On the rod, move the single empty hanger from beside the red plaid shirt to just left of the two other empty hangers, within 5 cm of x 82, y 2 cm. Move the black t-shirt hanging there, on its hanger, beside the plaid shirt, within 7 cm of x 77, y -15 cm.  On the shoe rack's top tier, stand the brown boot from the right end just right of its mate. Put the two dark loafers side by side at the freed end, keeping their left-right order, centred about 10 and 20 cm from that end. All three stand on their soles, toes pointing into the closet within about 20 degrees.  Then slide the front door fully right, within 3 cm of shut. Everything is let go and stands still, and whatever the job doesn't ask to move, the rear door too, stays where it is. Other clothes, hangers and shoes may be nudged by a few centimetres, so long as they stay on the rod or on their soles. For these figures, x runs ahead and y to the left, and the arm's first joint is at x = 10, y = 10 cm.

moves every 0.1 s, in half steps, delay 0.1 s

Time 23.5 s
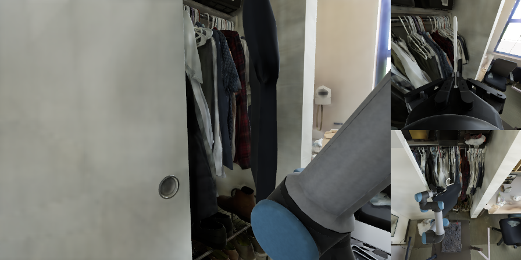C507 R546399411522544587597501476004

R498488643503472497496
R496486635503466497496
R499484626504464499496
R503484618504462499496
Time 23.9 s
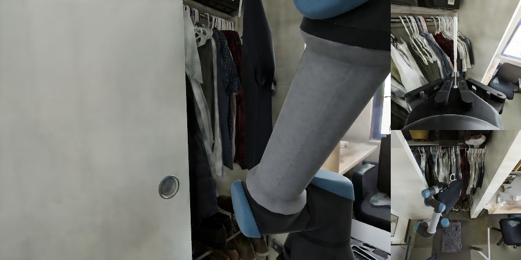C507 R546399430512543590599500487004

R513480615502458499496
R519478616502454499496
R526472632502444499496
R531470654503436501496
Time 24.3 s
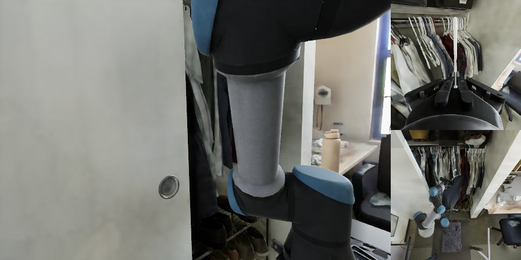C507 R547397444495543590600500505004

R527466680503432501496
R523466700503430501496
R503468713503438501496
R485472720501444502496
